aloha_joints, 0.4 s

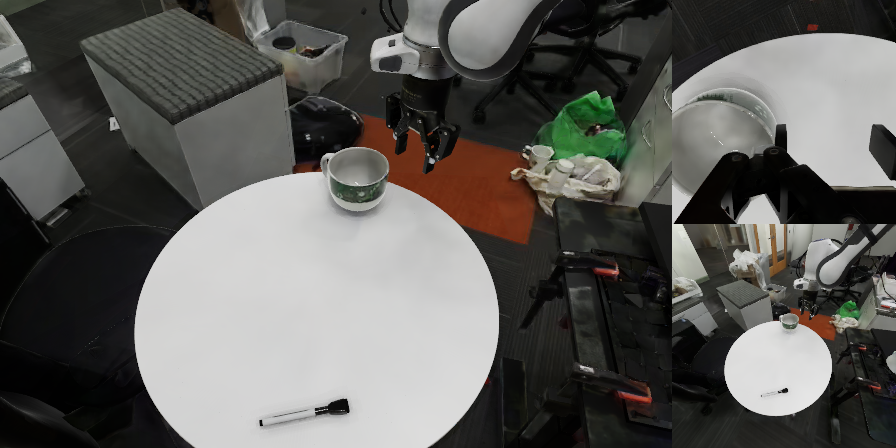R joints -45 13 22 -134 -6 147 -72, 479 -202 140, 2 0 -100, -78 62 -1, 63. Camera 468 417 610, 17 -67 -72, -97 -23 -2
[-0.788, 0.228, 0.376, -2.340, -0.111, 2.563, -1.249, 0.72]

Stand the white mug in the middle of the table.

[-0.698, 0.375, 0.352, -2.132, -0.185, 2.468, -1.133, 0.46]
